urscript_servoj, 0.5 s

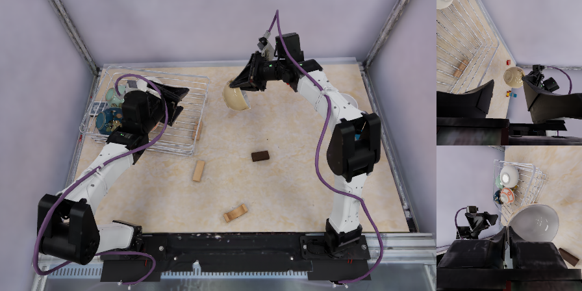R joints 19 116 106 -26 -44 45, 453 -14 241, 32 85 -42, 12 -48 -87, 6. L joints -15 73 50 5 6 -74, 394 153 242, 88 -34 -32, 20 -34 92, 69. Camera -162 16 957, 48 3 -88, 0 -100 -3
servoj([0.3253, 2.0262, 1.8414, -0.4592, -0.7702, 0.7813]) # right
rq_move(237) # right
servoj([-0.2578, 1.2754, 0.8679, 0.0898, 0.1017, -1.2833]) # left
rq_move(55) # left

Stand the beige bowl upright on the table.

servoj([0.2707, 2.0753, 1.9082, -0.6739, -0.5907, 0.4728]) # right
rq_move(255) # right
servoj([-0.2682, 1.3208, 0.9629, -0.1767, -0.1381, -1.1644]) # left
